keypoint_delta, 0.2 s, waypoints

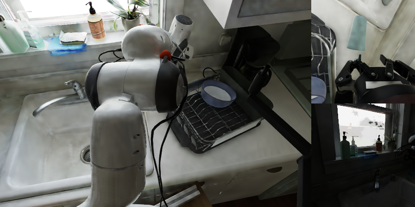R 53 720 781, -15 97 19, -57 -24 79, 72. Camera 835, 0 78 62, 100 0 0

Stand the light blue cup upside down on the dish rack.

R454507452556493495551508519
